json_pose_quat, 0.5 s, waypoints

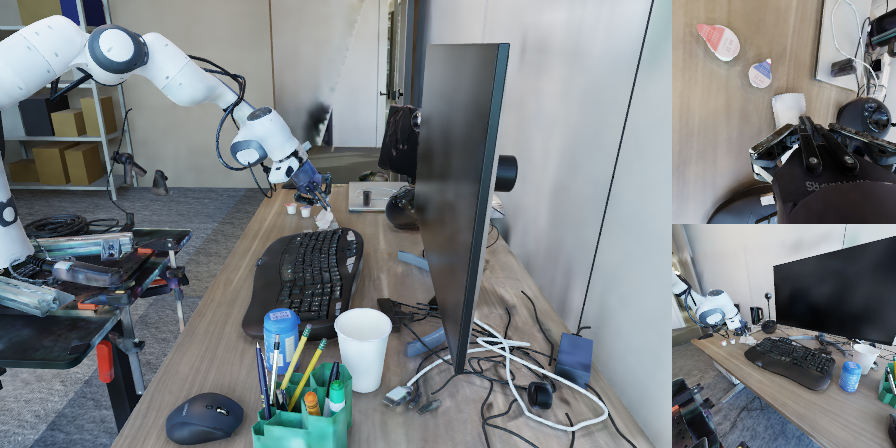R 708 419 61, 48 29 -83, 83 17 54, 8. Camera 856 -878 513, -8 93 -36, 100 9 0
{"arm": {"position": [0.708, 0.419, 0.061], "rotation": [0.106, 0.583, 0.757, 0.274], "gripper": 0.008}}

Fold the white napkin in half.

{"arm": {"position": [0.734, 0.430, 0.040], "rotation": [0.112, 0.576, 0.764, 0.270], "gripper": 0.000}}
